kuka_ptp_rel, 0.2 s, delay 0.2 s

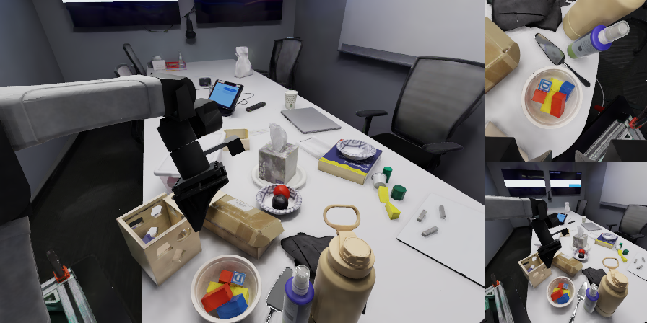R joints 6 105 98 -84 28 41, 305 -25 220, 4 -47 -88, -58 -73 37, 28. Camera 135 -328 561, 60 60 -52, 69 -72 -4

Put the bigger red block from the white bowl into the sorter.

PTP_REL {A1 -2.52, A2 5.67, A3 0.04, A4 -0.39, A5 0.62, A6 8.32}
GRIP(35.9)
